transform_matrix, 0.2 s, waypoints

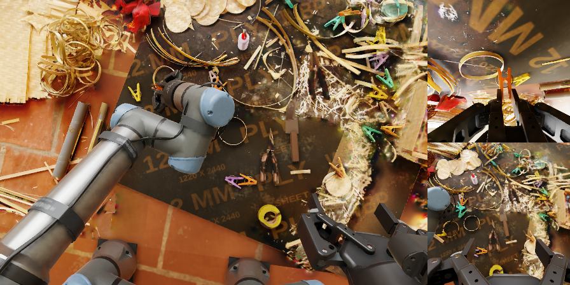R 374 -287 422, 48 -1 -88, -1 -100 1, 88. L 587 121 74, 25 67 -70, -91 40 6, 16. Camera 438 -109 763, 0 6 -100, 11 -99 -6
right matrix: 0.878 -0.009 0.479 0.374 -0.004 -1.000 -0.011 -0.287 0.479 0.008 -0.878 0.422; gripper: 0.088
left matrix: -0.323 -0.914 0.245 0.587 -0.628 0.401 0.667 0.121 -0.708 0.062 -0.703 0.074; gripper: 0.016

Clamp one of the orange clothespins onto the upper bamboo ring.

left matrix: -0.319 -0.917 0.240 0.588 -0.629 0.395 0.670 0.121 -0.709 0.062 -0.703 0.065; gripper: 0.000
